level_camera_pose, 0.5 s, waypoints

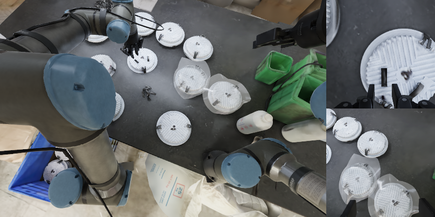R 337 336 325, -4 88 48, 100 1 7, 88. L -136 663 545, 0 100 0, 73 0 69, 28. Camera 760, 4 95 32, 100 -4 0
R584584331496588548600501507088 L466666386500600500573500569028

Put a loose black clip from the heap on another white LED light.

L492672345500600500541500591029
